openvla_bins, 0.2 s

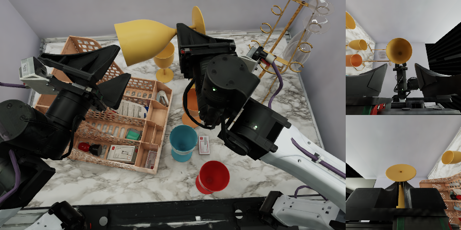R 25 -170 456, -7 -91 41, 2 41 91, 10. L -108 -94 420, 38 -87 31, -4 -35 -93, 86. Camera 797, -1 -40 -92

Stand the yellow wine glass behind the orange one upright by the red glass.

128 128 128 128 128 129 0 129 127 131 128 128 128 255
